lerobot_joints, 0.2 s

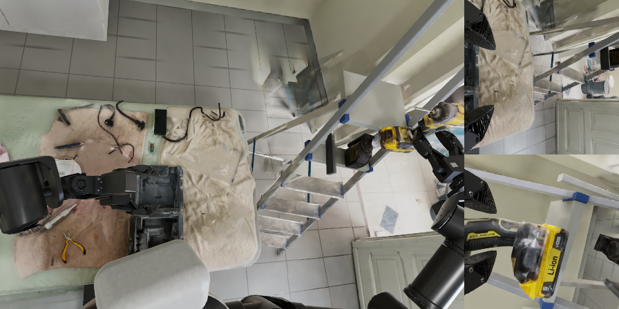R joints 79 -78 -120 -72 132 -39 -49, 423 -769 676, 94 -6 -33, -2 97 -24, 52. L joints -79 59 -68 -138 72 49 -19, 332 -29 421, 8 -78 -62, -99 0 -13, 76. Camera 144 5 1239, 33 -29 -90, -10 -96 27
{"right_j1.pos": 79.4, "right_j2.pos": -78.0, "right_j3.pos": -119.5, "right_j4.pos": -72.2, "right_j5.pos": 132.1, "right_j6.pos": -38.6, "right_j7.pos": -48.9, "right_grip.pos": 56, "left_j1.pos": -79.5, "left_j2.pos": 59.5, "left_j3.pos": -68.3, "left_j4.pos": -138.5, "left_j5.pos": 72.3, "left_j6.pos": 48.7, "left_j7.pos": -19.0, "left_grip.pos": 82}

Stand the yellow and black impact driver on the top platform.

{"right_j1.pos": 79.7, "right_j2.pos": -82.5, "right_j3.pos": -119.6, "right_j4.pos": -68.3, "right_j5.pos": 133.6, "right_j6.pos": -38.0, "right_j7.pos": -48.1, "right_grip.pos": 14, "left_j1.pos": -79.5, "left_j2.pos": 59.5, "left_j3.pos": -68.3, "left_j4.pos": -138.5, "left_j5.pos": 72.3, "left_j6.pos": 48.7, "left_j7.pos": -19.0, "left_grip.pos": 83}
